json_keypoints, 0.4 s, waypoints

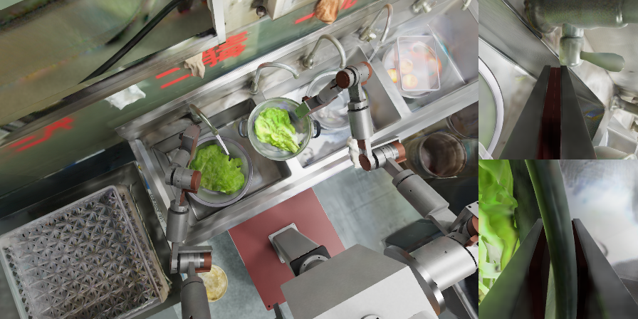R 571 -278 53, -1 28 -96, 4 -96 -28, 9. L 706 160 86, 53 -47 -71, 46 -54 70, 0. Camera 401 123 1179, 11 -6 -99, -45 -89 0
{"right": {"points": [572.3, -311.2, 167.7, 570.6, -263.6, 56.7, 571.8, -291.5, 48.5]}, "left": {"points": [643.3, 215.9, 171.1, 711.0, 154.1, 93.0, 701.8, 165.0, 79.0]}}

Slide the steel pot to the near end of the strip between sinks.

{"right": {"points": [490.8, -309.2, 167.1, 497.2, -266.4, 54.8, 494.7, -285.4, 49.1]}, "left": {"points": [619.7, 234.0, 192.1, 658.3, 205.1, 81.8, 647.6, 220.8, 75.7]}}
